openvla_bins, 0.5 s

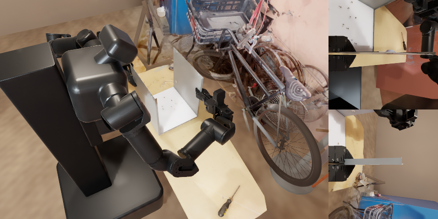R 184 -104 1236, -46 -55 69, 88 -40 27, 3. L -164 -144 1297, 41 91 1, -87 40 -27, 3. Camera 1114, 0 -64 -77

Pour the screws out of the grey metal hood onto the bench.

135 126 106 134 140 124 0 138 130 122 135 140 124 0
